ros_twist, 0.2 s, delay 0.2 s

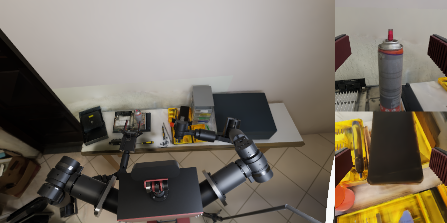R 546 -189 74, 73 -18 -66, -26 -96 -2, 86. L 464 172 235, 98 -19 7, -19 -98 0, 85. Camera -190 -44 1353, 54 -2 -84, -8 -100 -3

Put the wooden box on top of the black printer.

right_twist: {linear: {x: -0.007, y: -0.002, z: -0.011}, angular: {x: 0.00, y: 0.00, z: 0.00}}
right_gripper: {position: 0.086}
left_twist: {linear: {x: 0.000, y: 0.000, z: 0.000}, angular: {x: 0.00, y: 0.00, z: 0.00}}
left_gripper: {position: 0.086}
